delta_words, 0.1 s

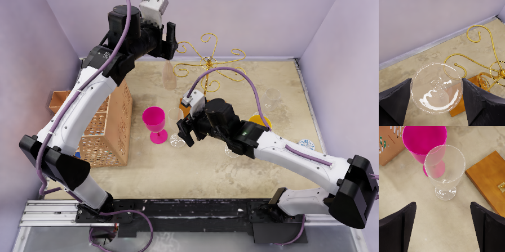R -2 659 366, -68 50 54, 64 3 77, 78. L -73 470 563, 46 29 84, 88 -1 -47, 71. Camera 859, 0 88 48, 100 0 0

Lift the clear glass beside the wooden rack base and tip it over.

R right 6 down 8 away 1 tipright 2 close 1 L close 19
